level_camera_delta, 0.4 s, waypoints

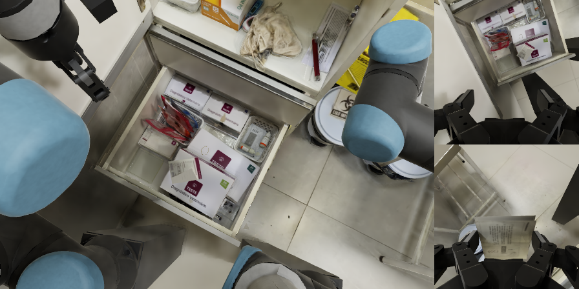R 368 629 144, 39 86 -33, -90 29 -32, 71. L -202 438 220, -1 100 3, 64 2 -77, 85. Camera 758, 0 97 23, 100 0 0

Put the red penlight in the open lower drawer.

R500500500500500500489 L555516552507487495500
